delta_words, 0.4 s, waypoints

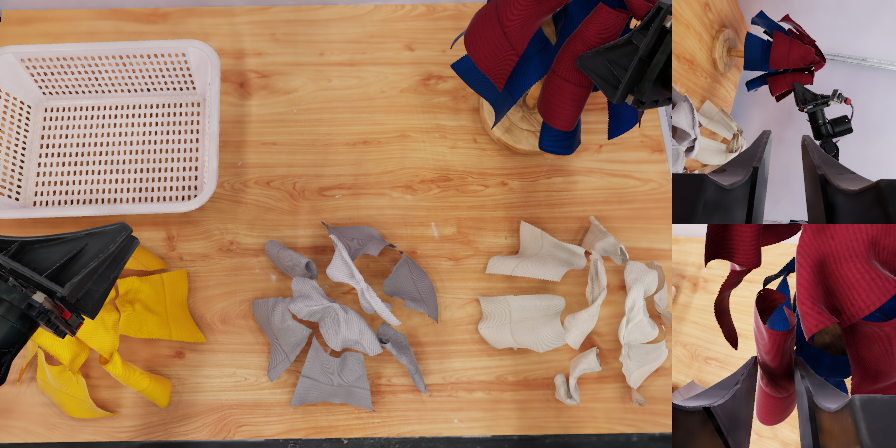R 284 527 344, -43 42 80, 89 33 31, 28. L -195 472 125, 44 22 87, 9 -98 20, 23. Camera 823, 0 96 28, 100 0 0

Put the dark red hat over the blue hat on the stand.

R left 4 up 1 ccw 1 close 28 L down 1 away 1 cw 1 open 1
